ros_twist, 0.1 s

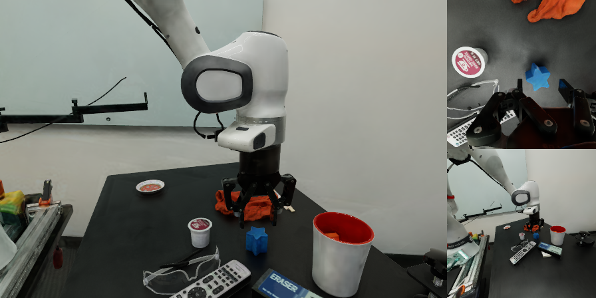R 525 -97 65, 1 0 -100, 98 -21 1, 62. Camera 322 -488 346, 31 91 -28, 95 -32 0

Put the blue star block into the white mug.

twist: {linear: {x: -0.002, y: 0.001, z: 0.003}, angular: {x: 0.00, y: 0.00, z: 0.00}}
gripper: {position: 0.062}
